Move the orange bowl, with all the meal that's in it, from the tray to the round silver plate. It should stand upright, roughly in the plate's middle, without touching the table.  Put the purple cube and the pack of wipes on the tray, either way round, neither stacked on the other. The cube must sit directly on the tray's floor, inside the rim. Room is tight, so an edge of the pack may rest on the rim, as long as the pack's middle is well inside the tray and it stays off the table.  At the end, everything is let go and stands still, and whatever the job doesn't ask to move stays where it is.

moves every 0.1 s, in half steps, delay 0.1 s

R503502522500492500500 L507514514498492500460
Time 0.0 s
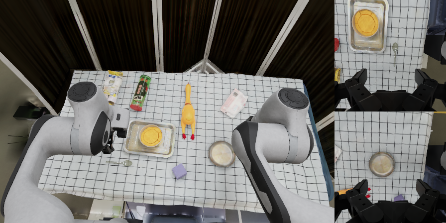C562 R568698317499600500496500400085e564612200 L444697323500600501495501400085e439612205

R509502546500482500500 L514526527496484500460
R512504573500472500500 L521542545494474500460
R517508593500466500500 L530556560492468500460
R520512601498464498500 L530560564490466499463
R520514605498462498500 L530564570488466499472
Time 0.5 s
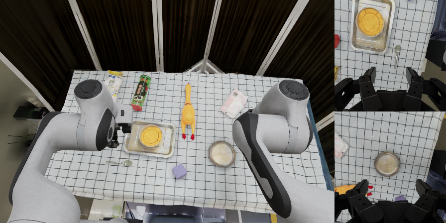C562 R570697327498600501510501401085e565609209 L447703328500600499509499400046e440609213

R520514609498460496500 L530564572488464499481
R520512607498460496500 L530564572490464499490
R520510609498460496500 L530564574490462497500
R520510609498460496500 L532564574490462497500
R520510609500460496500 L530564572490462497500
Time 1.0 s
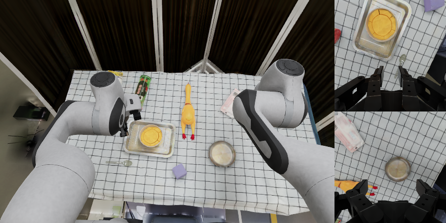C562 R573699345498600500533501406085e567605229 L452713339502600494530493405027e442605232

R523510611500460496500 L532564574490462497500
R523510611500460496500 L532566574490462497500
R522510609500460496500 L532564574490462495500
R521510611500460498500 L534570572492462494500
R521510611500460498500 L534574572492462494500
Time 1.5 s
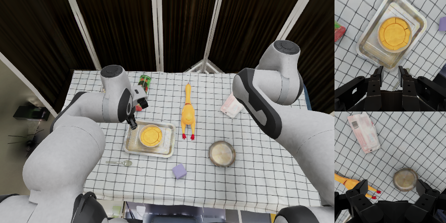C562 R576700363499600500555501416085e567605247 L457723350506599490550488414027e443605251

R518510609500460498500 L534576570492464494500
R511510580498472500500 L527556553494474496500
R508508570498476500500 L524558541496480496500
R506506560496476502500 L522556529498484496500
R503502556496478502500 L519556523498486496500
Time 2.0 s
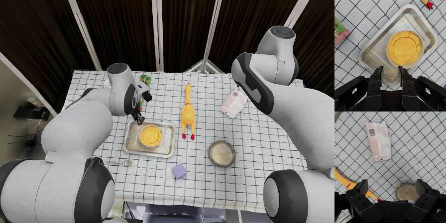C562 R580701378501600501569500428085e567608261 L461734358510599487562484423027e443608265

R505502550496480502500 L517552517498488498500
R505504544498484502500 L517546515498490498500
R502504532498486502500 L515536515498492498500
R502504526496488504500 L515530511500494498500
R501502522496490504500 L515528509
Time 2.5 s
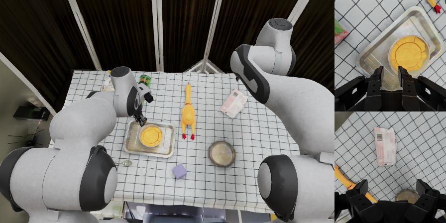C562 R580702385502600501576499435085e567611268 L462741359511598486565483426027e443610271

R503502522498490504500 L512528507
R503502522498490502500 L512528503
R503502520498492502500 L512530503
R503502514496494502500 L512524501
R502502508496496504500 L512518501
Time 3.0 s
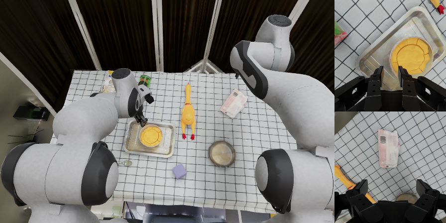C562 R581702389502600501579499438085e567612271 L463744360511598487565483426027e443611273

R502502504 L512514501
L510510501
L510510501
L508510500
L506508500
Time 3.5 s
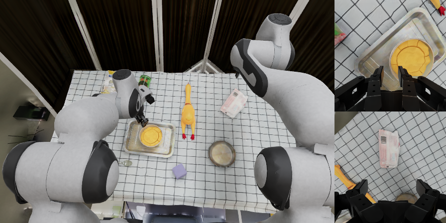C562 R581702389501600500579500439085e567613272 L464745360511598487566483427027e444612274

L504504500
L500502498
hold
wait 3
L500520498
L500540496
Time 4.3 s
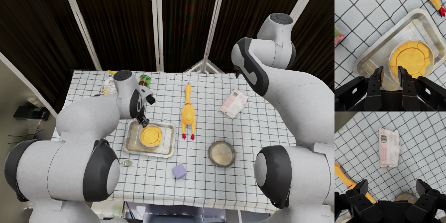C562 R581702389500600500580500440085e568613273 L464746360512598487567483427027e444613276

L502554494
L502560494
L504552494
L506544496
L504526498
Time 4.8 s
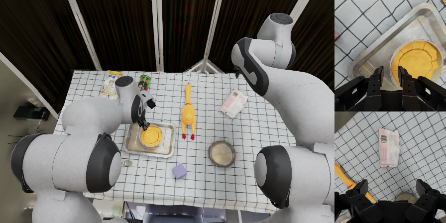C562 R581702389500600500580500440085e568613273 L464755359512598487567483428027e444615280

L504514500
L502504502
hold
L502500502500502500473
L502500502500502500473
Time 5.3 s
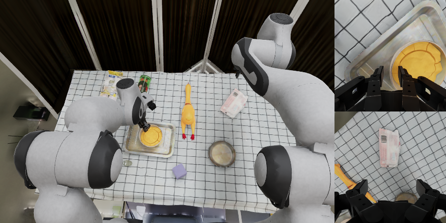C562 R581702389500600500580500440085e568613273 L465757359512598487567483428024e444616282

L500500502500502500476
L500500502500502500485
L500500502500500500494
L498498502500500500494
L498498502500500500494
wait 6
L500494502
L500492502
L500466500
L500442500
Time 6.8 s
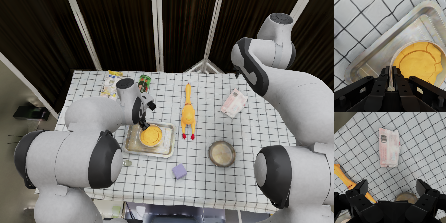C562 R581702389500600500580500440085e568613273 L465757359512599487567483428006e444615280

L522406493
L541378482
L566396472
L586426463
L598460456
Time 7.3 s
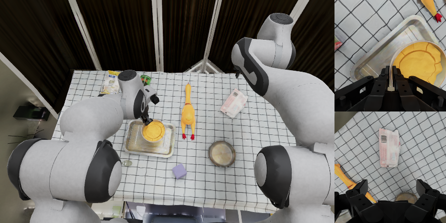C562 R581702389500600500580500440085e568613273 L472743360512599489566484426006e446612274

L576484459
L572494460494498500494
L570496462496496500494
L578498463496496500494
L564498468
